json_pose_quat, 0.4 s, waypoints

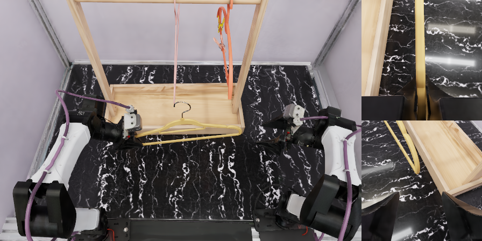R 226 -242 197, 44 87 -21, 90 -43 8, 65. L 235 154 165, 4 -85 -53, -100 -5 1, 6. Camera -182 40 960, 53 -3 -85, -7 -100 -1
{"right": {"position": [0.226, -0.242, 0.197], "rotation": [0.308, -0.646, -0.434, -0.548], "gripper": 0.065}, "left": {"position": [0.235, 0.154, 0.165], "rotation": [0.336, 0.635, -0.601, 0.349], "gripper": 0.006}}

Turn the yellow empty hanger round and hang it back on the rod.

{"left": {"position": [0.227, 0.145, 0.174], "rotation": [0.371, 0.620, -0.592, 0.357], "gripper": 0.000}}
